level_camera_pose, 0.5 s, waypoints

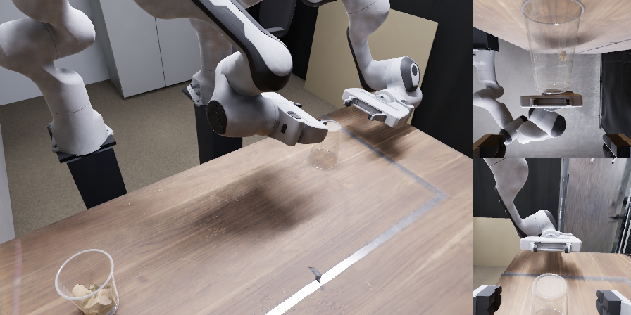R 183 452 703, 80 31 52, 54 1 -84, 78. L 360 506 816, -82 -18 -55, 55 0 -83, 76. Camera 642, 0 65 76, 100 0 0
R546613426580531552554501416078 L590626454418482445555500417076

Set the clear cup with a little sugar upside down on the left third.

done
